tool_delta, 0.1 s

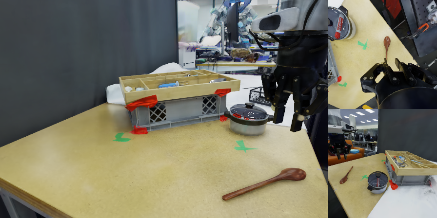R 244 168 353, 0 100 0, 35 0 -94, 35. Camera 315, -1 35 94, 100 4 0

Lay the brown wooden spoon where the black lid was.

done
